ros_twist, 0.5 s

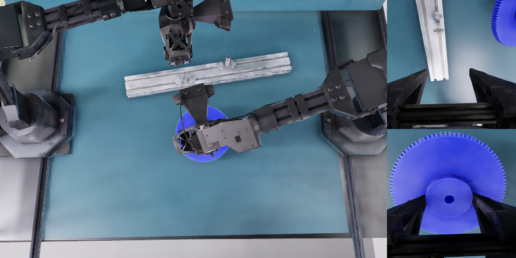R -58 -17 98, 31 -1 -95, 26 -96 9, 60. L 114 51 222, -9 0 -100, -99 -12 9, 54. Camera -296 15 954, 28 0 -96, 0 -100 0

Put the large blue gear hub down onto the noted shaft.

right_twist: {linear: {x: 0.010, y: 0.023, z: 0.049}, angular: {x: 0.15, y: -0.65, z: -0.06}}
right_gripper: {position: 0.020}
left_twist: {linear: {x: -0.054, y: -0.018, z: 0.028}, angular: {x: -0.01, y: 0.15, z: 0.01}}
left_gripper: {position: 0.055}
